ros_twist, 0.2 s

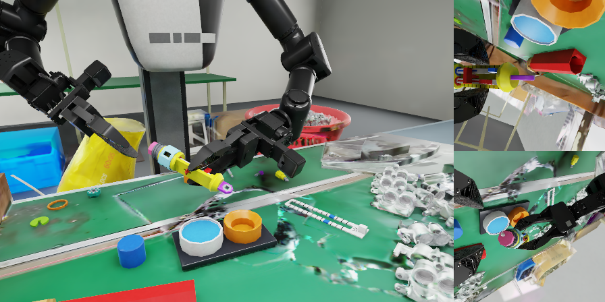R 241 -175 167, 68 59 -44, 69 -31 66, 55. L 365 -78 141, 33 -93 -16, 40 -1 91, 33. Camera 835 -222 366, -85 39 -34, 42 91 -2

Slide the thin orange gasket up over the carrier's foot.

right_twist: {linear: {x: -0.030, y: -0.039, z: -0.026}, angular: {x: -0.23, y: 0.15, z: 0.10}}
right_gripper: {position: 0.055}
left_twist: {linear: {x: 0.000, y: 0.000, z: 0.000}, angular: {x: 0.00, y: 0.00, z: 0.00}}
left_gripper: {position: 0.017}
